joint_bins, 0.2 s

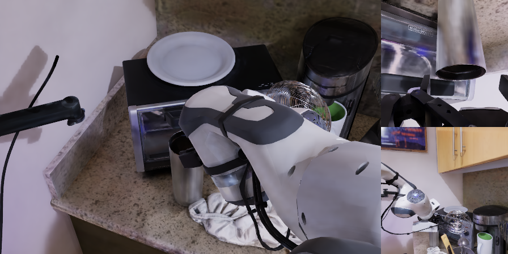R joints 54 -41 -45 -170 37 167 -88, 389 170 213, 33 65 -69, -89 46 1, 83. Camera -200 -76 915, 64 29 -71, 40 -91 -1

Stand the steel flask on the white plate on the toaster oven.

126 130 131 129 134 127 125 255
